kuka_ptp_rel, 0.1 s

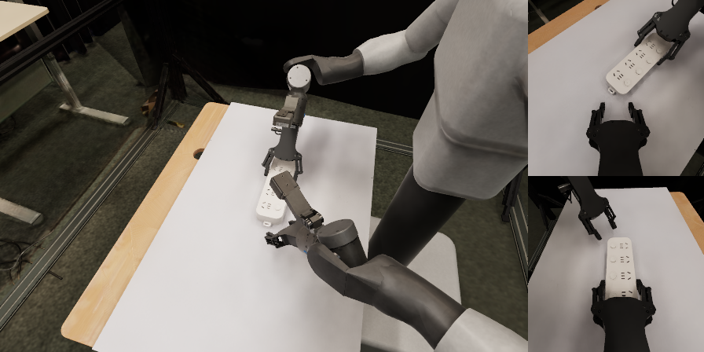R joints 20 29 -44 -84 0 13 59, 349 0 50, -2 76 -64, 100 2 0, 72. L joints 22 53 22 -120 -30 34 -8, 306 163 51, 46 -45 -77, -69 -72 0, 56. Camera 244 521 693, 18 -61 -77, -96 -28 0

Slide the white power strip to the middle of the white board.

R: PTP_REL {A1 -0.05, A2 0.32, A3 0.19, A4 0.17, A5 0.08, A6 -0.34, A7 0.15}
R: GRIP(72.4)
L: PTP_REL {A1 -0.12, A2 -0.15, A3 0.15, A4 -0.03, A5 0.04, A6 0.12, A7 0.05}
L: GRIP(57.0)
